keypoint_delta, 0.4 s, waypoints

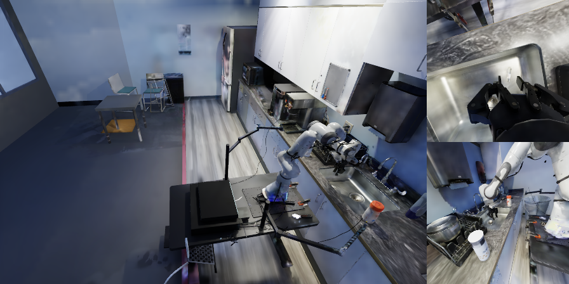R 1109 1231 1327, -19 98 -4, 16 7 98, 48. Camera 1280, 0 56 83, 100 0 0

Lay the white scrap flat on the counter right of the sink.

R558561506494504514499494523
